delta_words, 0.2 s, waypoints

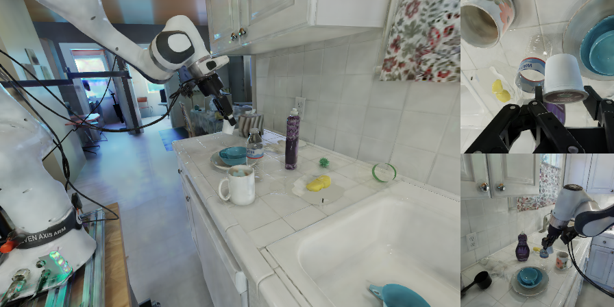R -7 159 673, 43 90 -4, -23 15 96, 50. Camera 377, -3 38 92, 100 7 0

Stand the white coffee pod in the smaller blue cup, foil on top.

R right 8 down 25 away 34 tipaway 3 cw 4 tipright 5 close 41
